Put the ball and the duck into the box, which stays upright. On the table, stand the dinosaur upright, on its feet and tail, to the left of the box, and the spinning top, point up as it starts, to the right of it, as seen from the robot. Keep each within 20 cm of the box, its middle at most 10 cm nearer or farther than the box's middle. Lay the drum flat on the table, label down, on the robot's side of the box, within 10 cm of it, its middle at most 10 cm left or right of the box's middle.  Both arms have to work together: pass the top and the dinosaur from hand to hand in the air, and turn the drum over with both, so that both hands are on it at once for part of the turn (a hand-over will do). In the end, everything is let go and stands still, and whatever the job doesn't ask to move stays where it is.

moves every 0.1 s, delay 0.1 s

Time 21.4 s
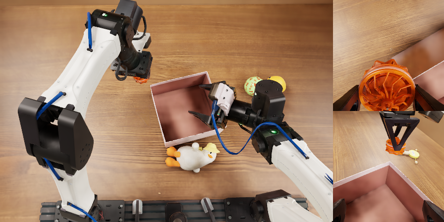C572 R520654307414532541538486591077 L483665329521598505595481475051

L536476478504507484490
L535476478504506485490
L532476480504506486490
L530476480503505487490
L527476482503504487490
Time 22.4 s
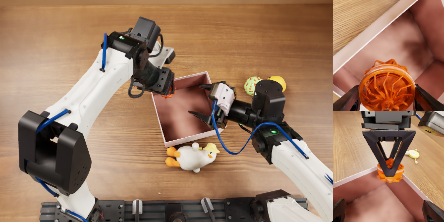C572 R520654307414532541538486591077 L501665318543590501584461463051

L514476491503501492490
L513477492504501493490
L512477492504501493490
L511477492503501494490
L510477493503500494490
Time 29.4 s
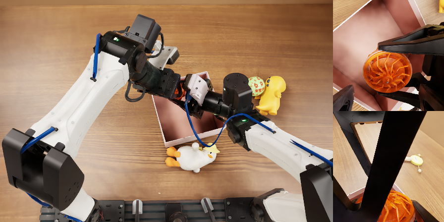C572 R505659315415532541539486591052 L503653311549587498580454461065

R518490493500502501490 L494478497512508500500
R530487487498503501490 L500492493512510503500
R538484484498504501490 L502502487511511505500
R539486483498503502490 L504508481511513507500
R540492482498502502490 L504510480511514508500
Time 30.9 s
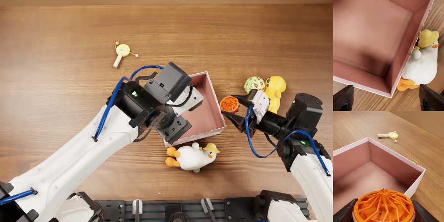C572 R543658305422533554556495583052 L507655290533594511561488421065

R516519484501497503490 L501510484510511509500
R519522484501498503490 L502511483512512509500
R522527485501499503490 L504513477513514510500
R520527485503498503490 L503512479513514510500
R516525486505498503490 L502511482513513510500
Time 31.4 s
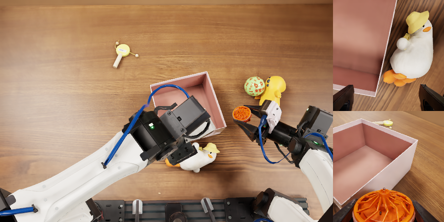C572 R555669300424534556559500580052 L511660278525595518543505410065

R515521490507498502490 L502510484512512510500
R511518493508498501490 L501510485512511509500
R510518496507498501490 L502509487511510508500
R507515499507499501490 L501508489510509507500
R505514501507499501490 L501507491510509506500
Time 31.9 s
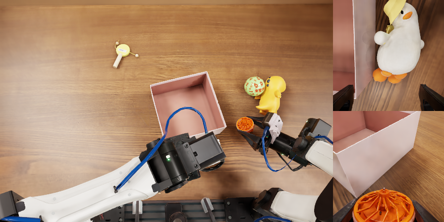C572 R561681296424534555559501581052 L514663269519595526526521406065

R502506500506499502490 L499506495507506505500
R499507498503500504490 L499506496507505505500
R500506499503501504490 L499505497506505504500
R498506497500501506490 L499506496505504504500
R496506494498501507490 L499506497505504504500
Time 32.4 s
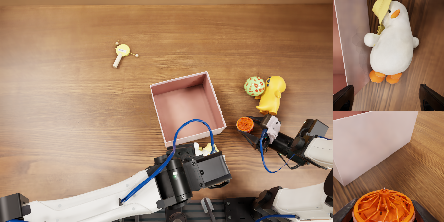C572 R562686297424533556558493581052 L515665265517593532517529406065

R496506494499501507490 L500506497504504504500
R496505494499501507490 L499507497504503504500
R496504493498501507490 L499507499504503504500
R496503494499501507490 L499508499503503504500
R497503495500501506490 L499508499503502504500
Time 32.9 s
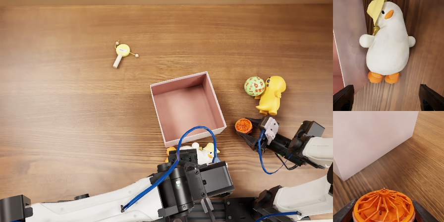C572 R562690297424533556558494581052 L516665263516592534512533406065

R497502494499501506490 L499509499503502504500
R497502493498501505490 L498509500502502504500
R497502493498501505490 L498509501502501504500
R497502493498501505490 L498509502501501504500
R497502494498501505490 L498509502501501503500
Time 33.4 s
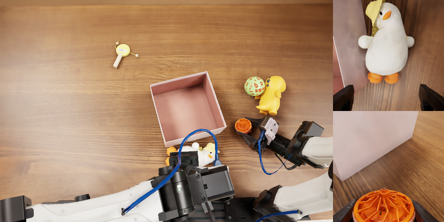C572 R562690298424531557558494581052 L516665262516592536510534407065

R497502494498501504490 L498509502501501503500
R497502494498501503490 L497507502501500503500
R498502496 L498504501
R499502498 L499502501
hold
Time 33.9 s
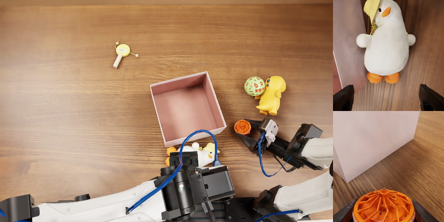C572 R561690296423529557558496581052 L515667262514592536509535407065

hold
hold
hold
R500501500498500500526 L500500500500500500520
R500501500498500500526 L500500500500500500520
R501501500499500500521 L500500500500500500509
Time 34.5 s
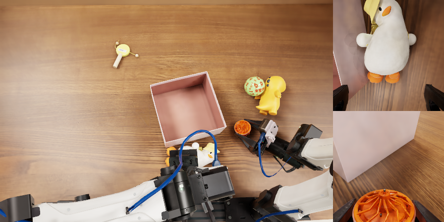C572 R561690296423528557558496581055 L515667262514592537509536407076

hold
R500497501
R501497502
R504485506504500499500 L501506502
R506473510506500497500 L501512504
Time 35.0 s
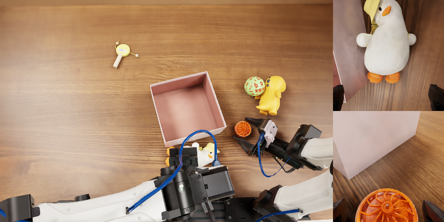C572 R561691295423530556559499581076 L515667262514592537509536407085

R508459511508500496500 L500517506
R507451511508500496500 L498518507499501502500
R505450508506500497500 L498518509
R505464508507500497500 L498512507
R503464506505500498500 L498513506
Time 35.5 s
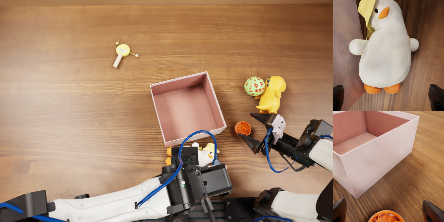C572 R561677296423530556559498581076 L516674264514592537508537407085

R501462502502500500500 L500513506
R501457503503500499500 L499515506
R503468506505500498500 L498511504
R503481505505500498500 L499512505
R502489504503500499500 L500514506
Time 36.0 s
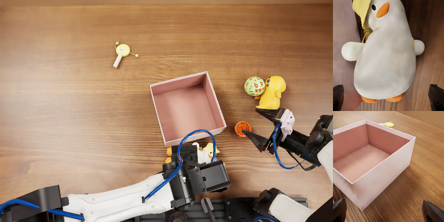C572 R561666295423530556559499581076 L517679266514592538507537407085

R503490505504500499500 L499513505
R503490505504500499500 L499513504
R503490505504500499500 L501511504
R502492504504500499500 L500510503
R501494502 L499510503
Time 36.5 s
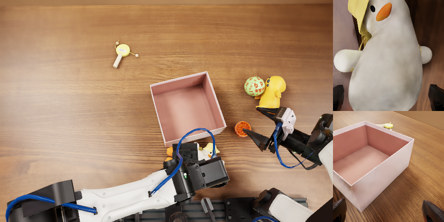C572 R561665296423530556559498581076 L517684268514591538507537408085

R500496501 L500509503
R500497501 L499508503
L499507502
L500506502
L500506502
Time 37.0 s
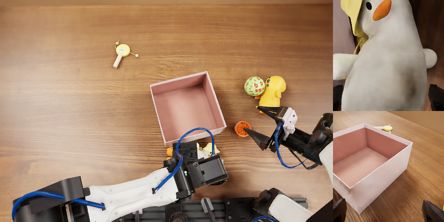C572 R561663296423529557559497581076 L518687269514591538507537408085

L499506502
L499505502
L499503501
L499502500
hold
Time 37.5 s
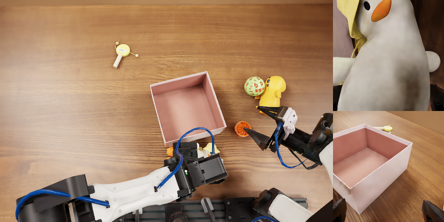C572 R561663296423529557559497581076 L518688270514592538507537407085

hold
hold
hold
hold
hold
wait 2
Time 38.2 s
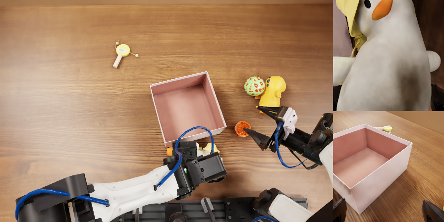C572 R561663296423529557559497581076 L518688270514592536508536407085

R500501500500500500512 L500500501501501500460
R500501500500500500512 L500500501501501500460
R500501500500500500506 L499500500500500500460
L500500500500500500460
L500499500500500500460
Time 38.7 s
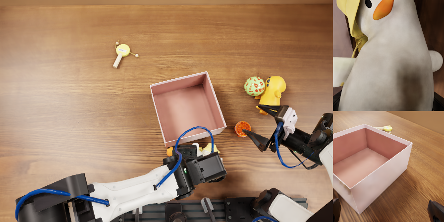C572 R561663296423529557559497581087 L518688270514592537507536407064

L500499500500500500460
R501501503498499497500 L508492498501500498490
R502501506496499494500 L517485496
R505502512493498489500 L523473493
R505505514490497485500 L530461492501500496490
R505508514489497484500 L529452498501502495490
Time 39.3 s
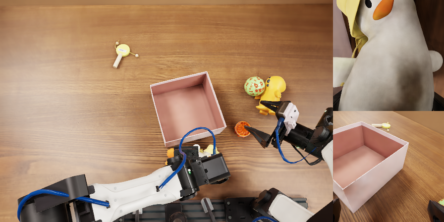C572 R563662298424532556558494581087 L518687269511593535505535406064

R505512511488498485500 L524448505501504495490
R505514509488498486500 L520447508500506496490
R506513510488498485500 L519447514499512497490
R507512512488498484500 L518447523498516498490
R507511509489499486500 L516458520498516498490
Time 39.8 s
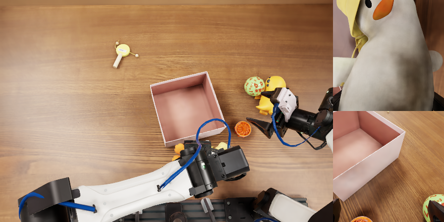C572 R564662305430552549552491585087 L523669270511594531498532405064

R508512510489498485500 L515465522497520499490
R508512512488498484500 L513471523496524501490
R509512515488497481500 L513471530496527500490
R510512515487497480500 L514471532497530498490
R511513514487498479500 L512475532497532497490
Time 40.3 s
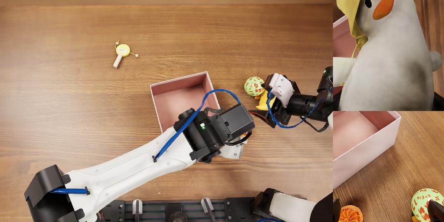C572 R566662311439568540547492588087 L525658282514596523476526406064

R512513514487498479500 L511479532498533496490
R512513514487498479500 L509484532499533495490
R513513515488497478500 L507487532500533494490
R514513515488497478500 L504492533501533492490
R514512514488497478500 L503495534502532491490
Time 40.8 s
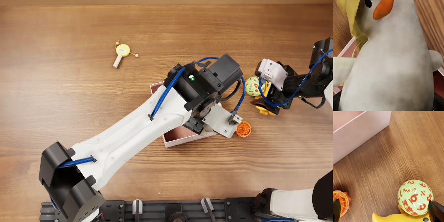C572 R568663317453583528542493591087 L524654296521597514449523417064

R514511514488498478500 L502502534504532490490
R514510514489498478500 L502506534505531489490
R514510513489498479500 L502514527505527490490
R514510512490497480500 L503520520505523491490
R514510511491497481500 L505527508502517494490
